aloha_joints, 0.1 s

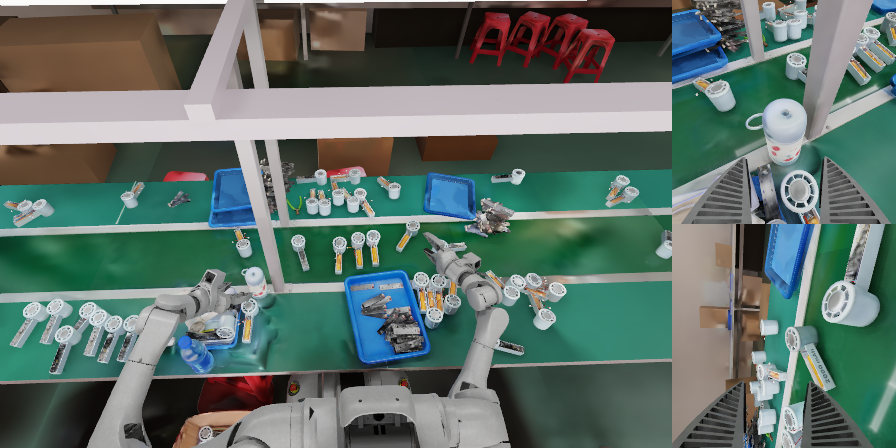R joints -65 -8 28 -106 117 -40 -54, 663 -301 153, 88 29 -38, -36 -12 -93, 64. L joints 117 72 -57 -119 -62 58 -28, 472 394 154, 58 -31 -75, -46 -89 0, 80. Camera -121 78 1242, 63 -2 -78, -2 -100 1
[2.050, 1.250, -0.991, -2.071, -1.074, 1.021, -0.491, 0.66, -1.139, -0.140, 0.488, -1.856, 2.040, -0.692, -0.945, 0.53]

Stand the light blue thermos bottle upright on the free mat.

[2.016, 1.297, -0.871, -2.027, -1.116, 0.933, -0.414, 0.74, -1.139, -0.140, 0.488, -1.856, 2.040, -0.692, -0.945, 0.54]
